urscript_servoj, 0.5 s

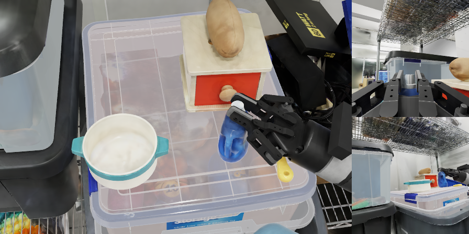R joints -223 -36 49 37 -31 -224, 651 -132 375, 34 86 39, 93 -36 -2, 22. Camera 152 11 999, 62 -5 -79, -7 -100 0
servoj([-3.8902, -0.6362, 0.8503, 0.6475, -0.5367, -3.9045])
rq_move(190)

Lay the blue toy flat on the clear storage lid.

servoj([-3.8902, -0.6328, 0.8567, 0.6394, -0.5369, -3.9049])
rq_move(112)
